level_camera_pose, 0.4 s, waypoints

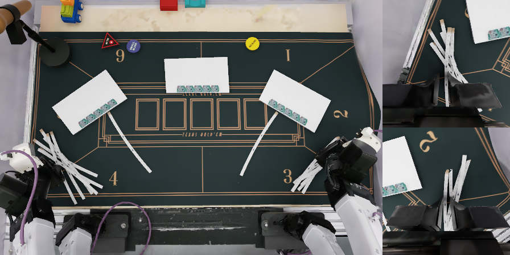R 450 791 16, 46 76 46, 70 1 -71, 20. L -433 784 -35, -28 76 59, 91 2 41, 20. Camera 813, 1 99 12, 100 -1 0
R613698254546576546570501429020 L392696241472576559591502541020

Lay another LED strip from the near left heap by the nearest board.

R612699254546577545569501428019 L393697241474577558592500540019
